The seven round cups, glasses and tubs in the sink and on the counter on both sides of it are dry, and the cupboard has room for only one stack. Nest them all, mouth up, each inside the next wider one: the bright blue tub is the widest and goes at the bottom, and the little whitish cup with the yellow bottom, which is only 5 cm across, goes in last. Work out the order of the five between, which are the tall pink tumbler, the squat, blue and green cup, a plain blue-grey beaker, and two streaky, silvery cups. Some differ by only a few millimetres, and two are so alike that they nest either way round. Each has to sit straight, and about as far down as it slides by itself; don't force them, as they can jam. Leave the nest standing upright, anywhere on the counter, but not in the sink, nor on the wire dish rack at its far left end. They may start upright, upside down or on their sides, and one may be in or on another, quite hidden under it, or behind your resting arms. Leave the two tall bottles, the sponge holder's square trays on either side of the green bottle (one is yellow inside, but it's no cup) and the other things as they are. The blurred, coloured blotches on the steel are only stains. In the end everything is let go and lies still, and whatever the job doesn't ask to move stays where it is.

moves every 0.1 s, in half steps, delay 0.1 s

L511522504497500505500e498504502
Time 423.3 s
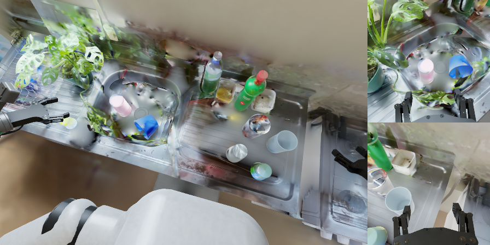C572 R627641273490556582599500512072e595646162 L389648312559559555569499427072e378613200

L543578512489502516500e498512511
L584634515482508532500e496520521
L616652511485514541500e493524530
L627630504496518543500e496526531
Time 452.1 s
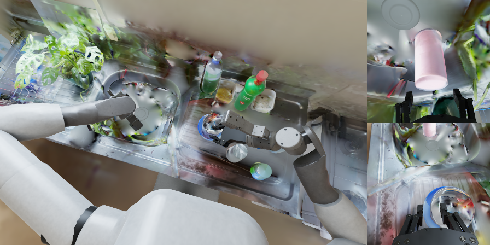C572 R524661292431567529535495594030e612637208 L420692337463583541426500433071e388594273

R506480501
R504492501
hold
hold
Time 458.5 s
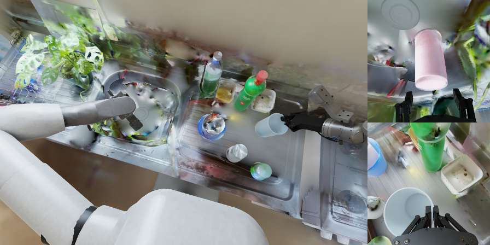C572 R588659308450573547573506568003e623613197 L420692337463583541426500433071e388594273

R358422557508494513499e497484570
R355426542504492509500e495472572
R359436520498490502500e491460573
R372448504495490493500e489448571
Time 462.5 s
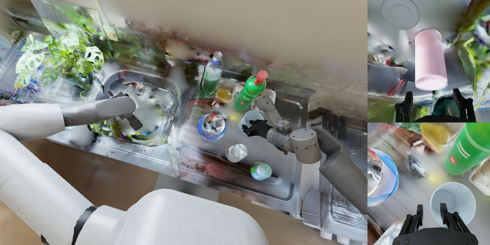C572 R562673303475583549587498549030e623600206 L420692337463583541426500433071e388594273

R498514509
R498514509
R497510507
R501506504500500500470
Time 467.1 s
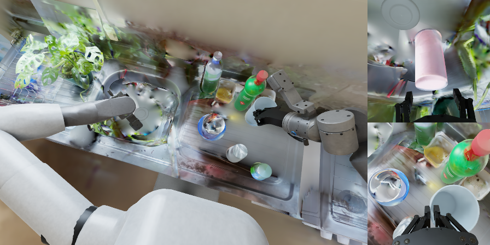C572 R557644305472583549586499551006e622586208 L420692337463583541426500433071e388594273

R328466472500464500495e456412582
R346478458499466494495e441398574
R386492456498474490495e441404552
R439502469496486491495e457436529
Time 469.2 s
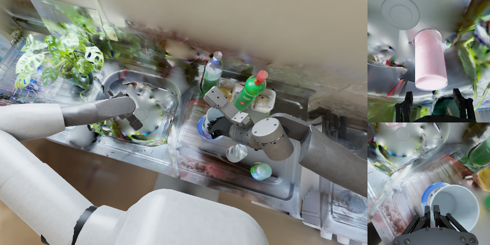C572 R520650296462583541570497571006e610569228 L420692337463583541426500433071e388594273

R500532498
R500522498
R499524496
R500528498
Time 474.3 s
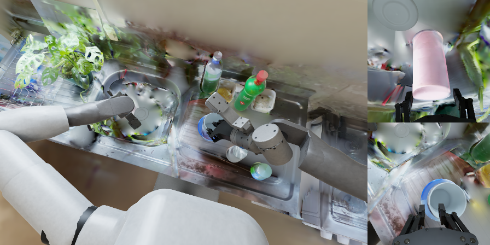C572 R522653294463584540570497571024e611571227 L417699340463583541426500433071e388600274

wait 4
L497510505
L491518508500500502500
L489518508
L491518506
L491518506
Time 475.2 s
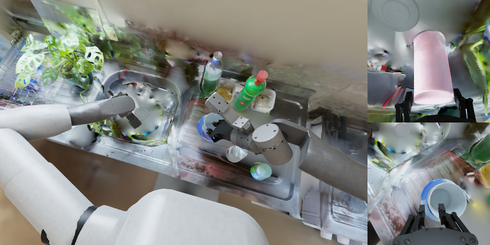C572 R522653294463584540570497571024e611571227 L416702342462583542426500433071e389601275

L494512501
L494510501
L494510501
L496506501500500500460
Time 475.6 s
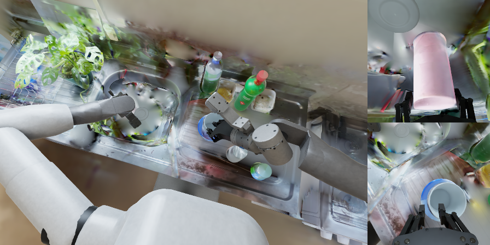C572 R522653294463584540570497571024e611571227 L415704343462583542426500433071e389601276

L498504498500500500460
L498502498500500500460
L498502498500500500460
L498502498500500500460
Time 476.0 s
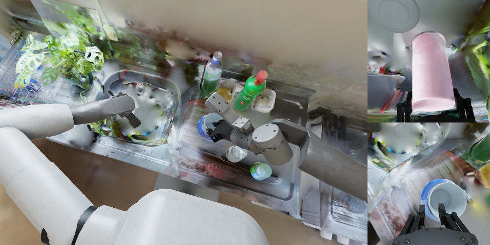C572 R522653294463584540570497571024e611571227 L415704343462583542426500433066e389601276

L498492498
L498480498
L498470498
L498466500
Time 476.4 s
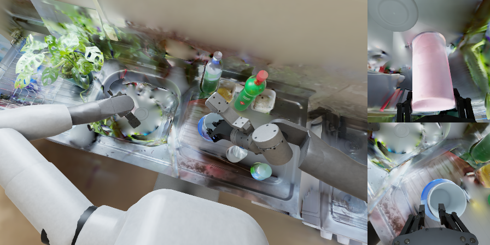C572 R522653294463584540570497571024e611571227 L415702343462583542426500433066e388601275

L500466502
L501476504
L501486504
L498494502
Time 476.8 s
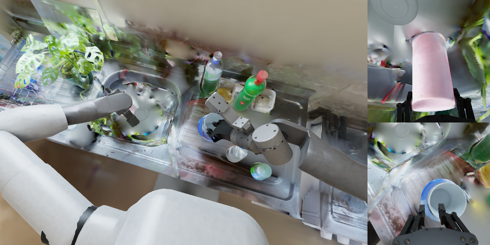C572 R522653294463584540570497571024e611571227 L415698343462583542426500433066e387600273

L498496502
L500496502
L500496502
L498496502
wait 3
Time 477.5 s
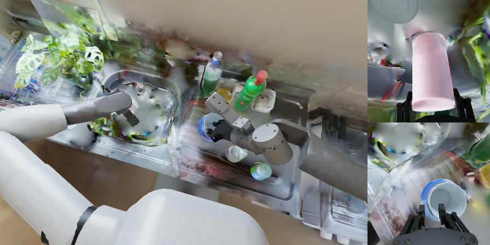C572 R522653294463584540570497571024e611571227 L415697343462583542426500433066e387599272

hold
L502500498e500500502
L509498492497496494490e497498496
L517498483493492487490e492498491
L527494479490490478490e489496484
L540488474489488472490e484496479
L552478474489486465490e483496475
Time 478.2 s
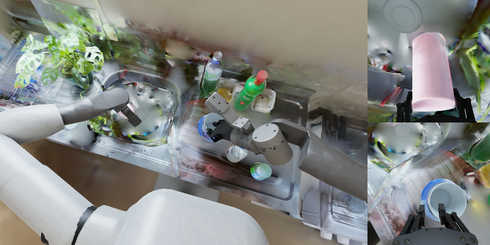C572 R522653294463584540570497571024e611571227 L419697338470589534430504428066e385599270

L565472469488486459490e480498469
L578460469487488454490e477498466
L590446469488488449490e479500463
L596430472490490447490e478502461
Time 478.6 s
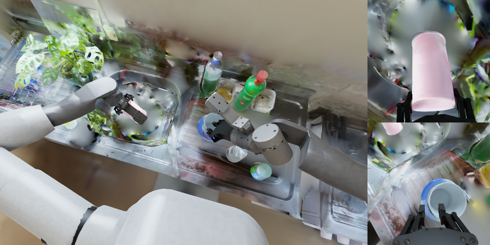C572 R522653294463584540570497571024e611571227 L433691331496598522441515421066e381599264

L602416470492492445490e478504459
L605400472493494442490e480506459
L603388472495496442490e482508459
L597376474495496442490e484510460
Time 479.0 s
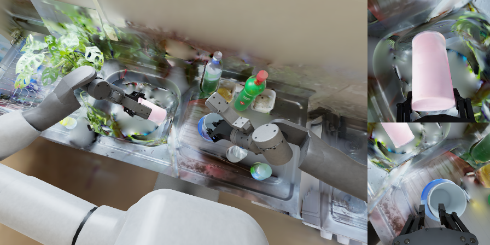C572 R522653294463584540570497571024e611571227 L457670322539591514457532415066e377600255

L587372473498498445490e487512462
L574370474500500447490e487512464
L564372472501502451490e490514467
L550380474500502457490e492512471
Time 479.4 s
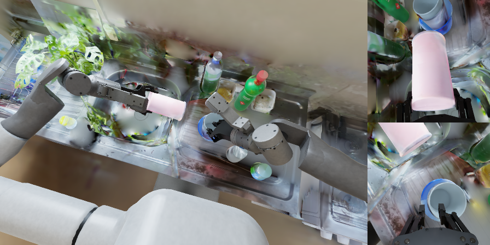C572 R522653294463584540570497571024e611571227 L472648317568573512470542414066e374602248

L540394474501504463490e494512477
L528412478503502471490e496510480
L519434484502502479490e497508484
L511460492502502487490e499504492
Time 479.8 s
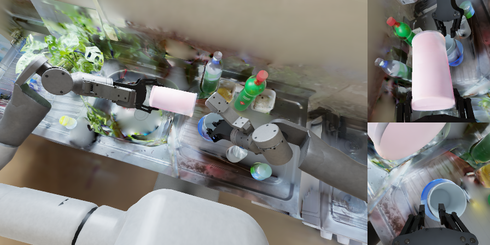C572 R522653294463584540570497571024e611571227 L480626311584553510480548415066e373604243

L504486497e499502496
hold
hold
hold
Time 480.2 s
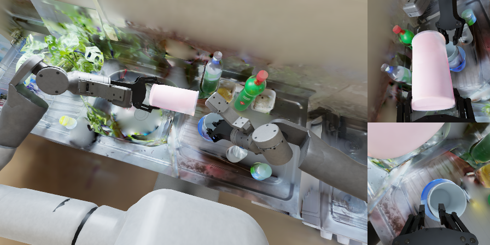C572 R522653294463584540570497571024e611571227 L480624311585551510480549415066e373604243

hold
R499498504502500502500e500500500
R495490517507500507500e504504497
R490478532514498512500e507508493
R486468545521496516500e512514490
R485460552526494521500e513518485
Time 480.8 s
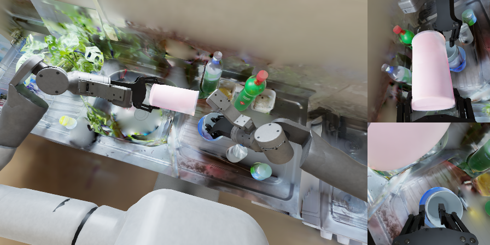C572 R519648300456576548569495572024e613572225 L481624311585551510480549415066e373604243

R485452552531492525500e517520481
R487444547535488524500e518522478
R488440535537482524500e518524476
R490442520536476520500e518526474
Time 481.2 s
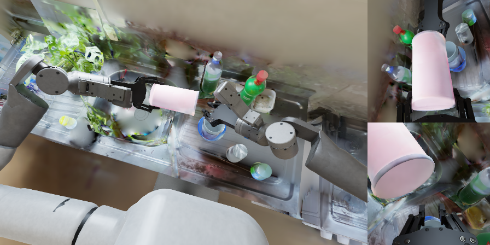C572 R515636309438552559562487577024e616576221 L481624311585551510480549415066e373604243

R493448503537472515500e518526474
R493454487537470513500e515524473
R497468472534468508500e515524473
R501482461531468504500e514522475
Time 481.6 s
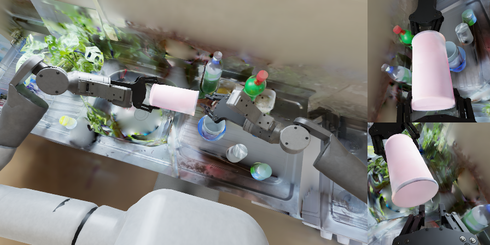C572 R513626307423533555547471583024e619580217 L481624311585551510480549415066e373604243

R503494453529468501500e512520475
R505504452524472498500e510518478
R506508456518476497500e507514482
R506512466511482496500e506510487
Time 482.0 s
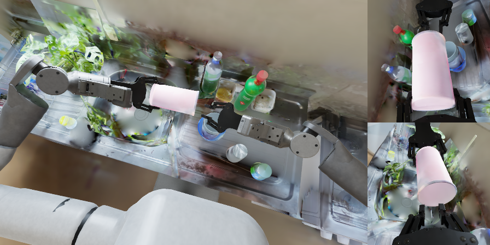C572 R513625297412523541528454584024e621584213 L481624311585551510480549415066e373604243

R506510480507490497500e502506491
R503504493e501504496
hold
hold
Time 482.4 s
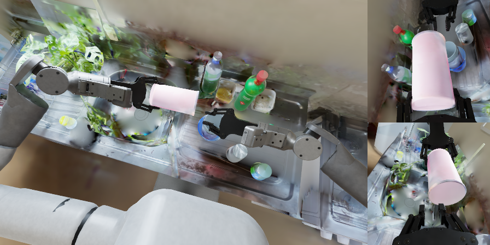C572 R513626294410523536521450584024e621585211 L481624311585551510480549415066e373604243

hold
hold
R491504504498500500507
R479504506498502500507
R471504506
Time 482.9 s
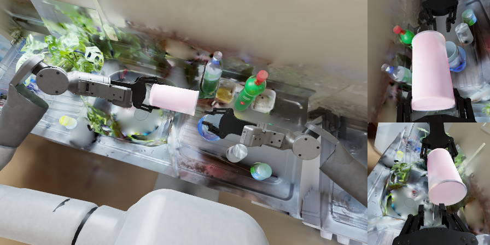C572 R512626294410523537522450584027e621585212 L481624311585551510480549415066e373604243

R476502501
R476504502
R473506507
R471508510
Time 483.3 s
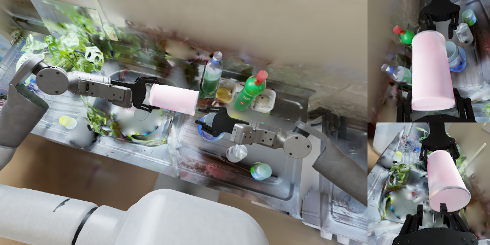C572 R507627295410523537522450584030e620584217 L481624311585551510480549415066e373604243

R483506507
R485504505
R481504508
R481504506
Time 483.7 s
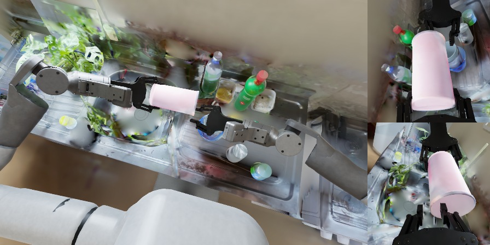C572 R504628297410523537522450584030e618584221 L481624311585551510480549415066e373604243

R485504505
R493502503500500500470
R496500501500500500470
R498500502500500500482
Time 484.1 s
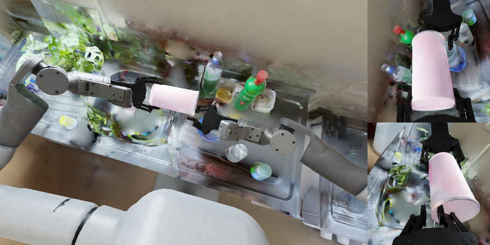C572 R501629298410523537522450584011e617583224 L481624311585551510480549415066e373604243

hold
hold
hold
L500500500500500500514
L500500500500500500507
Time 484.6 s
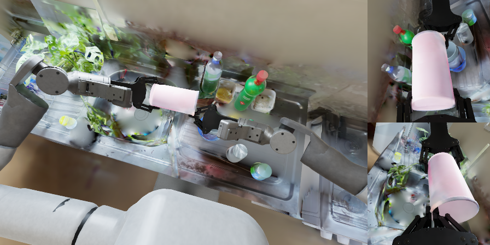C572 R501629298410523537522450584003e617583224 L480624311585551510481549415066e373605243

L500500500500500500506
hold
hold
hold
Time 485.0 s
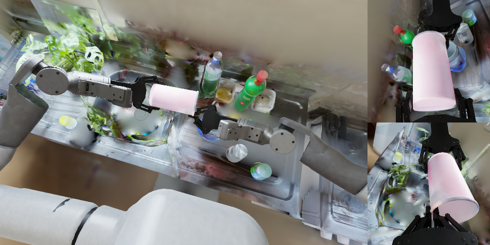C572 R501629298410523537522450584003e617583224 L481624311585551510481549415071e373605243

hold
L489494498
L481488497
L478484500
L480486500
L482486499
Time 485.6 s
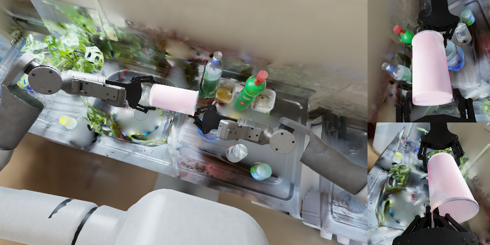C572 R501629298410523537522450584003e617583224 L477623310585551510480549415071e372606241

L484488499
L486490501
L488490500
L488490500
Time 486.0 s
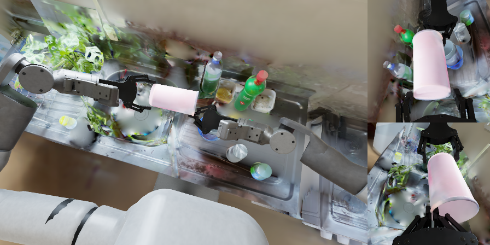C572 R501629298410523537522450584003e617583224 L474621310585551510480549415071e372607239

L488492500
L488492500
L490492500
L490492502
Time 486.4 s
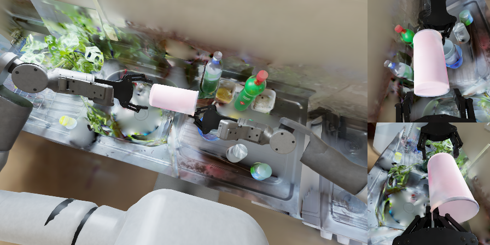C572 R501629298410523537522450584003e617583224 L472620309585551510480549415071e372607238

L492494501
L492494500
L492494500
L490492500
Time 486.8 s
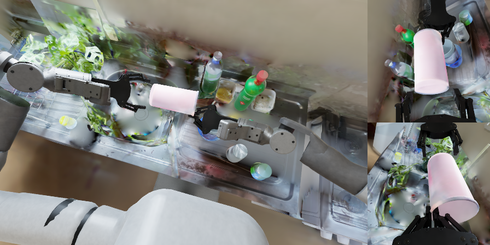C572 R501629298410523537522450584003e617583224 L471619309585551510480549415071e372607238

L490492500
L492492500
L492494500
L490494502
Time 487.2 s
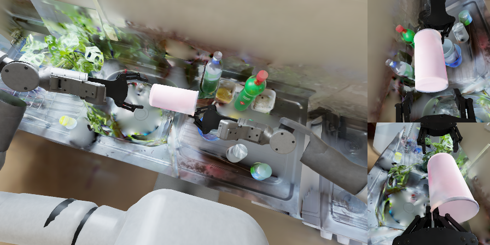C572 R501629298410523537522450584003e617583224 L469618309585551510480549415071e372608237

L492494501
L496496501e499490494
Le499490494
hold
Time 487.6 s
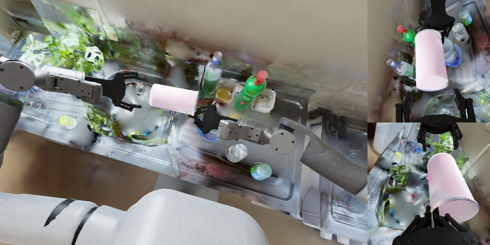C572 R501629298410523537522450584003e617583224 L468617309586551510480549415071e372607236

hold
hold
hold
hold
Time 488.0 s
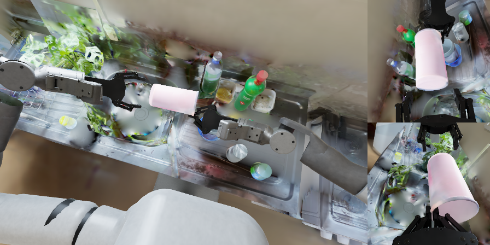C572 R501629298410523537522450584003e617583224 L468617309586551510481549415071e372607236

L495500505496496499500e499498496
L485502515487482498500e498496488
L468510526473466499500e498490478
L451518534464456501500e497482472
L436528537458448504500e496474468
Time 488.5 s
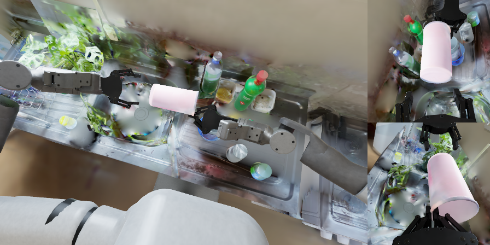C572 R501629298410523537522450584003e617583224 L464618313584552517496537407071e372605233

L424536531456444506500e498468466
L423538521457446510500e500464467
L427538510462454513500e501464475
L442530503470466512500e501468484
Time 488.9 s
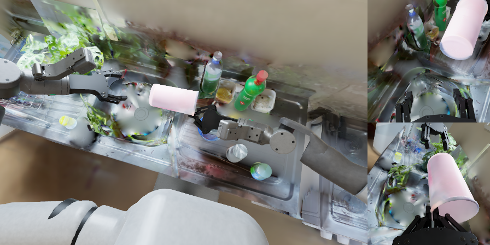C572 R501629298410523537522450584003e617583224 L448626319570565530535506406071e371599227

L463518499481478508500e502478489
L484508499493492503500e501490494
L496502499
hold
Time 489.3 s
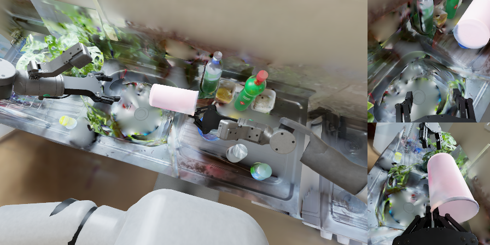C572 R501629298410523537522450584003e617583224 L443628319565569531543500410071e371596226

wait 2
R497498494504496497498e498496502
R489496484510484488498e493486507
R478494470518470476498e485470515
R476494462528460464498e477454519
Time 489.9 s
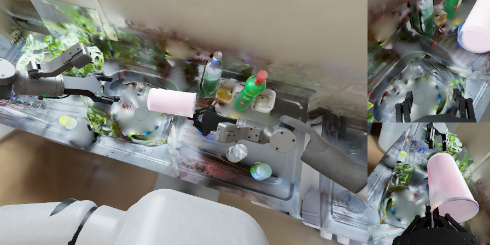C572 R500629295409527531512446583003e616581225 L443628319565570531543500410071e371596226

R488504456534452453498e469440520
R507514462538446440498e461428518
R532520476540446429498e454420515
R558518497542452421498e448416506
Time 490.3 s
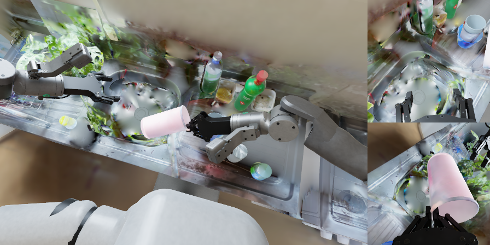C572 R500633286418557508461434564003e609569229 L443628319565570531543500410071e371596226

R585508521543458417498e442414497
R603488540543464415498e441418489
R610466556541474417498e440424483
R605444560539482425498e443434480
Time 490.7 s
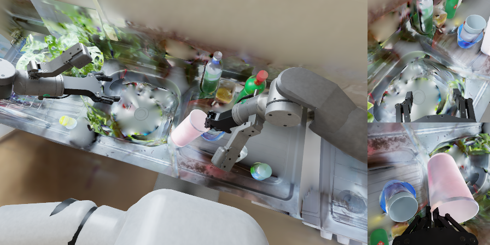C572 R522633292469594514410466527003e597552228 L443628319565570531543500410071e371596226

R590434554533488437498e451446479
R567438542526494452498e462462483
R540458527517498470498e475476488
R514480510506498489498e489490496
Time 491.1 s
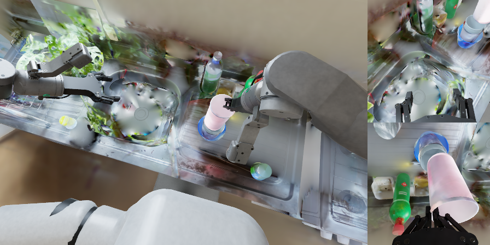C572 R536624300500596529402494518003e590544225 L443628319565570531543500410071e371596226

R502494502
hold
hold
hold
